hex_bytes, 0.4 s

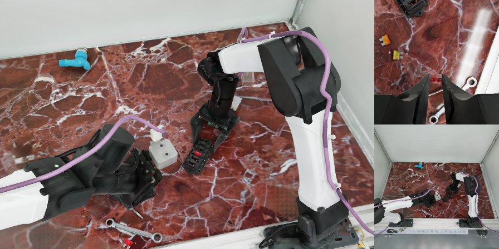R 49 714 423, -17 93 -33, -88 0 47, 53. L -82 634 259, 62 72 31, 47 -3 -88, 18. Camera 724, 0 83 56, 100 0 0

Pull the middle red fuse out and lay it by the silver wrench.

8007FB7FE805805801DFA6308DC6E96DB5B3A03FFF
